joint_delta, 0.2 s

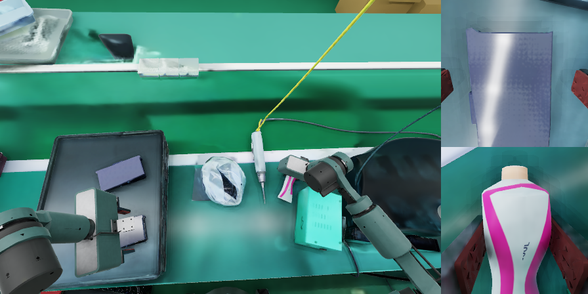R joints 159 -106 54 24 25 -79 -129, 617 -216 18, 20 6 -98, -36 -92 -13, 36. L joints -128 -89 120 -109 -36 130 26, 444 281 175, 3 -18 -98, -97 -22 1, 85. Camera 396 74 759, 42 -5 -91, -5 -100 4

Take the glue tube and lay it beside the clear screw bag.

R500500500500500500500485 L496483436478448485509497
